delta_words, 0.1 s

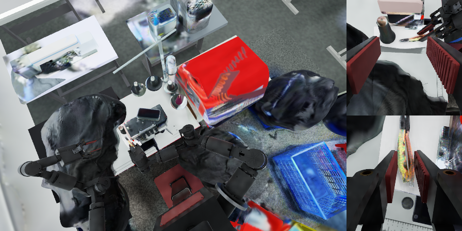R -315 1353 114, -42 78 46, 74 0 68, 20. L -478 1110 91, 54 76 36, 55 0 -83, 56. Camera 1467, 0 97 25, 100 0 0

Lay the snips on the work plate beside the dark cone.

R right 0 open 13 L right 0 open 1
